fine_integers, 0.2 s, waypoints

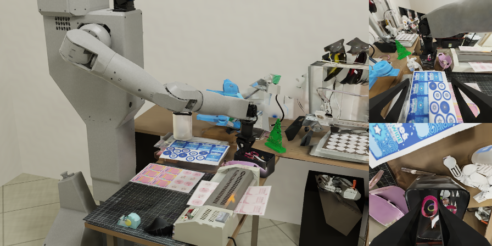R 585 238 87, -3 -7 -100, 31 95 -7, 33. L 319 240 264, 93 -3 -37, -3 -100 1, 89. Camera 955 -1659 933, -32 88 -34, 94 34 0
58529,23843,8714,-4985,-30760,1114,3339,31862,23953,26450,25833,-300,17477,8935

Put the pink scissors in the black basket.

58233,24370,6064,-4909,-30780,1388,2299,31858,23968,26422,25847,-301,17471,8913
